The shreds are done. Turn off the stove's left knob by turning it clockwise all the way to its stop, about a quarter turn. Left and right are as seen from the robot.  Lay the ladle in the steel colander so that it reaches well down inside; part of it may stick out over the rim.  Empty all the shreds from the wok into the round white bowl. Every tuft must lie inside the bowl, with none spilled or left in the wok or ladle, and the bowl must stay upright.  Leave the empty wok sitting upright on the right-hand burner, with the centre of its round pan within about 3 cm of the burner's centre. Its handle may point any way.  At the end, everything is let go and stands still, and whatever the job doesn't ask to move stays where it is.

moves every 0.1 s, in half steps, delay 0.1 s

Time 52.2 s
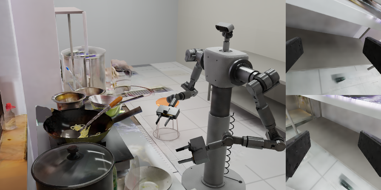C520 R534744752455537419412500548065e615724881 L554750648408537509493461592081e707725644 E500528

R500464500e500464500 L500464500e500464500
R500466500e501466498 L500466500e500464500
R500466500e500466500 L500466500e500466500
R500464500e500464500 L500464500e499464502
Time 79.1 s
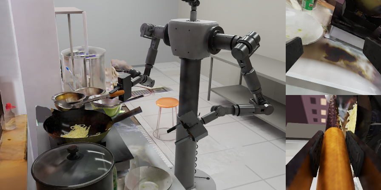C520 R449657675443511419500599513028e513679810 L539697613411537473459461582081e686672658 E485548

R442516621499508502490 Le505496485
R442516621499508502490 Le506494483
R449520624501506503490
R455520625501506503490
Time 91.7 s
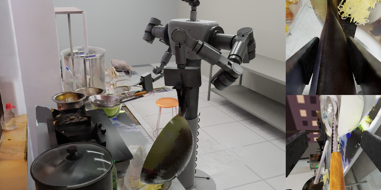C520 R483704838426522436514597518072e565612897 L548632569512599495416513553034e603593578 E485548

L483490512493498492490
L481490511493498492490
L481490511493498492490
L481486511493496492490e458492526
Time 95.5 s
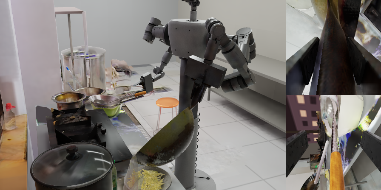C520 R483704838426522436514597518072e565612897 L561622561479596517420473554034e620602574 E485548

L498522508520506532490e554550504
L482524518521506530490
L459528538521506530490
L441528551519506530490
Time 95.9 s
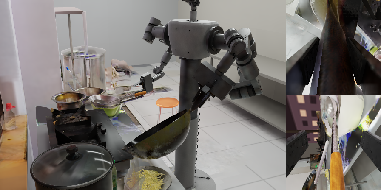C520 R483704838426522436514597518072e565612897 L561627563459586531429448547034e630614576 E485548

L422530566520504528490
L407532574520504528490
L401532580518504527490
L400530582518504527490
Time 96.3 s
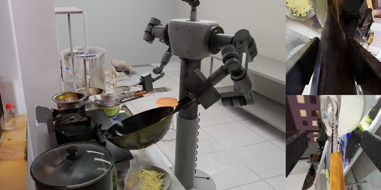C520 R483704838426522436514597518072e565612897 L544635577444571543440429537034e625630586 E485548

L400528584516504526490
L400526586514502525490
L404520593512502521490
L407516596509504518490
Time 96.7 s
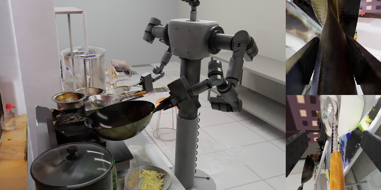C520 R483704838426522436514597518072e565612897 L522642594433555551451417527034e615644600 E485548

L410512603505504516490
L411506605502504514490
L411502610501504512490
L414500613499504511490
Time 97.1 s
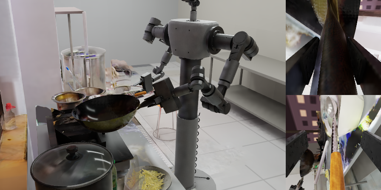C520 R483704838426522436514597518072e565612897 L503645616430547553458412522034e605652617 E485548

L415500612497504510490
L415500612498502508490
L415498612498502508490
L414498613497504510490e475502541
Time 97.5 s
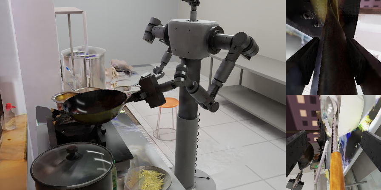C520 R483704838426522436514597518072e565612897 L485647639428545553460411522034e595655632 E485548

L415500612497504510490e479498528
L417504608497504510490
L415504607498502508490
L415504607497502510490e466484532
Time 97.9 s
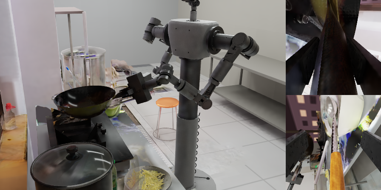C520 R483704838426522436514597518072e565612897 L467650662427543553462410521034e588655642 E485548

L416506605497504510490e470480516
L418512600496504507490
L422514593498502508490
L426514588497502510490e463468506
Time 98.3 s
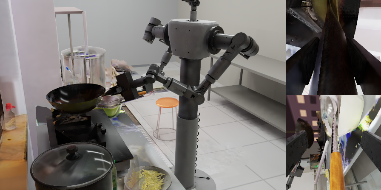C520 R483704838426522436514597518072e565612897 L449654684426541554464409521034e580651650 E485548

L439524572496502507490e471466478
L451532554496504507490
L466534537
L478532527496502503490e485478486
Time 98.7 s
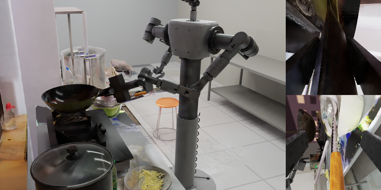C520 R483704838426522436514597518072e565612897 L437662699426540554466408522034e574645650 E485548

L488530514e491482478
L496528503496502500490
L500520500
L499510502498500499490
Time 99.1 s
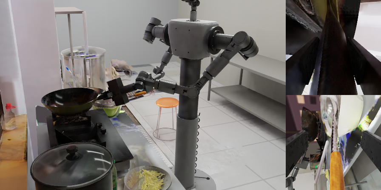C520 R483704839426522436514597518072e565612897 L435669701427541554466409523034e572642647 E485548

L502508501e495486473
L502504501e496484467
hold
hold
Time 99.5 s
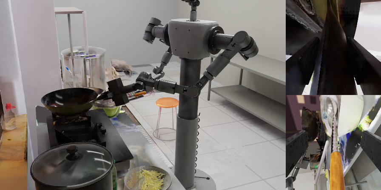C520 R483704838426522436514597518072e565612897 L435669701427541554466409523034e571641644 E485548

hold
hold
L499500502500502500540
L499498502500500500540
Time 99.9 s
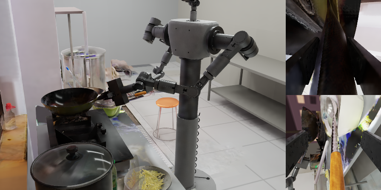C520 R483704838426522436514597518072e565612897 L435669701427541554466409523039e571641644 E485548

L500498500500500500528
hold
hold
hold
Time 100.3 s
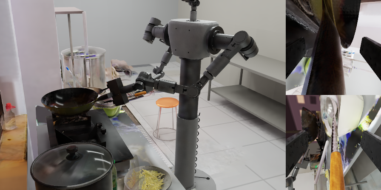C520 R483704838426522436514597518072e565612897 L435669701427541554466409524073e571640644 E485548

hold
L502496492
L504494484
L508488466
L513482451
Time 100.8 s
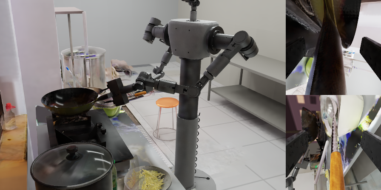C520 R483704838426522436514597518072e565612897 L436668699427541554466409524073e572640642 E485548

L517478435
L520474425
L519474427
L517476435
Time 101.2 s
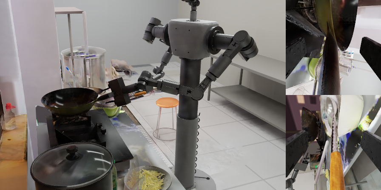C520 R483704838426522436514597518072e565612897 L439663685427541554466409524073e575639632 E485548

L513482455
L508488470e509488469
L503496486e504490479
L500498496
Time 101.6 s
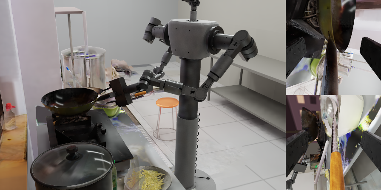C520 R483704838426522436514597518072e565612897 L442660677427541554466409523073e578638625 E485548

hold
hold
hold
hold
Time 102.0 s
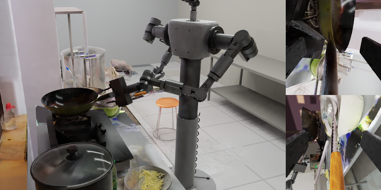C520 R483704838426522436514597518072e565612897 L442660676427541554466409523073e578637624 E485548

hold
hold
hold
hold
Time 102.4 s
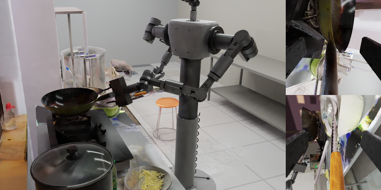C520 R483704838426522436514597518072e565612897 L442660676427541554466409523073e578637624 E485548

hold
hold
hold
hold
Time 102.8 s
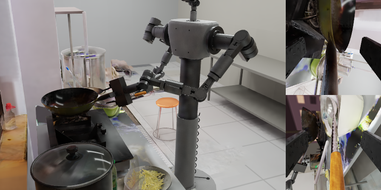C520 R483704838426522436514597518072e565612897 L442660676427541554466409523073e578637624 E485548

done
